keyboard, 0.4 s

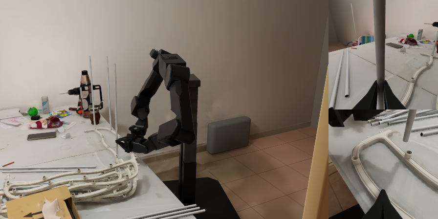R -188 885 1751, -25 45 -86, -96 -1 28, 0. L -249 787 1662, -93 -2 36, 36 1 93, 9. Base. Camera 910, 0 34 94, 100 0 0

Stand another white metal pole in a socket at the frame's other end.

L> f2 w2 x9
